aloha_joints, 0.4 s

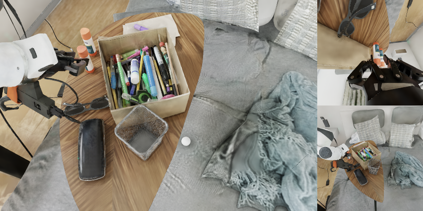R joints -18 2 33 -134 67 141 -109, 535 240 78, 23 67 -71, -95 30 -3, 43. Camera 846 -137 648, -10 44 -89, 98 21 0
[-0.316, 0.036, 0.577, -2.341, 1.161, 2.466, -1.906, 0.49]

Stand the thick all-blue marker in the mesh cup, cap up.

[-0.317, 0.042, 0.576, -2.334, 1.162, 2.459, -1.909, 0.48]
